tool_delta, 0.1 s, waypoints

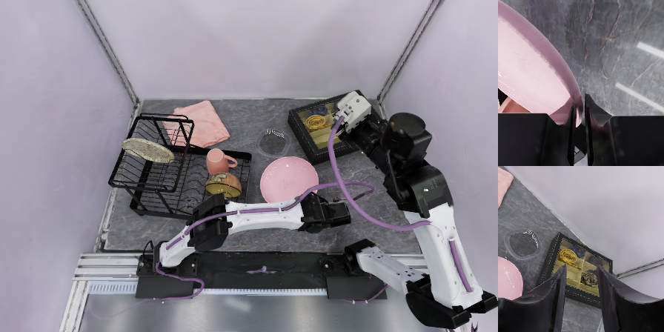R 214 522 434, -42 16 89, 72 -54 43, 34. L 135 855 324, 11 83 55, 21 53 -82, 7. Camera 969, -2 87 50, 100 2 0

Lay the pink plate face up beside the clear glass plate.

R499500500500501500501 L490523521494490518493
